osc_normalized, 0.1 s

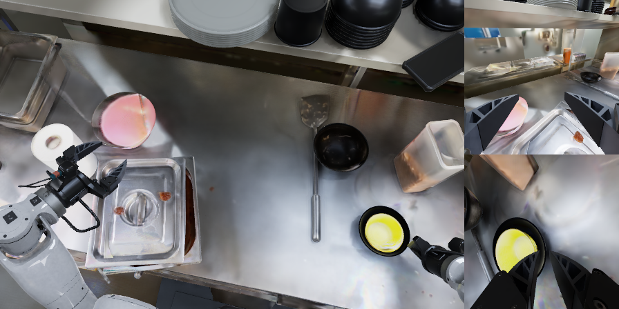R 349 -413 78, 42 21 -88, -46 -79 -41, 17. L 358 415 299, 89 -35 -29, -38 -92 -4, 90. Camera 87 45 1081, 40 9 -91, 22 -97 0

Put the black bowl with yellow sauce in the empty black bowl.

[0.001, 0.003, -0.012, 0.000, 0.000, 0.000, 0.63, 0.000, 0.000, 0.000, 0.000, 0.000, 0.000, -1.00]
